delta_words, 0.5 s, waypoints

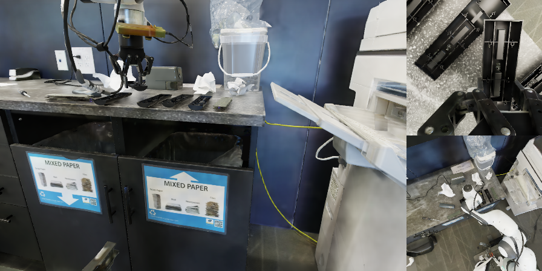R -232 94 780, -3 100 -2, -87 -4 -50, 44. Camera 149, 0 33 94, 100 -1 0

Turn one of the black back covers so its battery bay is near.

R down 19 near 5 cw 43 tipright 2 close 40
